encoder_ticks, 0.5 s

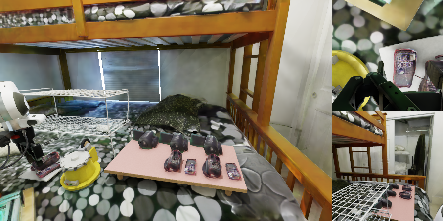R joints 66 2 2 -159 -25 161 66, 129 353 98, 11 -4 -99, -44 90 -8, 66. Camera 217 -471 509, 57 77 -30, 80 -60 -2
2805,2071,2076,237,1769,3877,2793,66

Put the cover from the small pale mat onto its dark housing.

3339,2112,1569,251,1890,3898,2713,66
